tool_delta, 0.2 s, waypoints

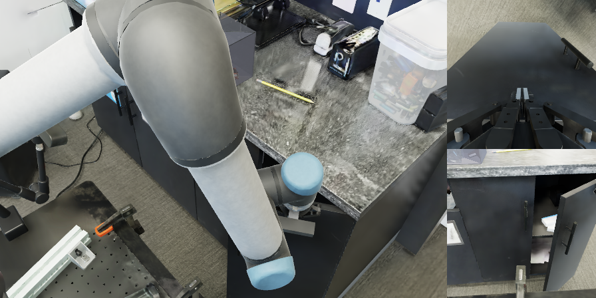R 164 856 575, 7 94 33, -98 0 22, 1. Camera 1179, 0 74 68, 100 0 0

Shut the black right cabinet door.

R488509509505494512499
